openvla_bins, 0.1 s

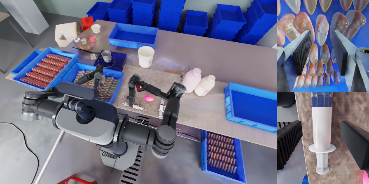R -55 120 1177, -1 53 85, 30 -81 50, 53. L -423 -33 1220, -35 48 80, -22 79 -57, 29. Camera 1122, 1 -52 -85

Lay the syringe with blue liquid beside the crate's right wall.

129 129 131 128 128 128 184 128 128 128 128 128 128 99
